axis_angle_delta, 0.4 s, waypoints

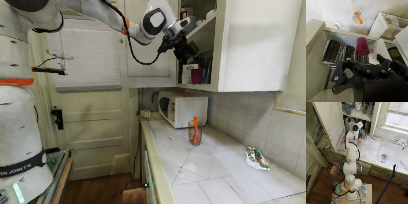R 743 -45 485, 67 -5 -74, 6 100 -1, 87. Camera 260 -535 384, 44 88 -18, 90 -44 -1

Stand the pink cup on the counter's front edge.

position: 0.1 -1.5 -2.8; rotation: 0.02 0.13 0.99 16.0
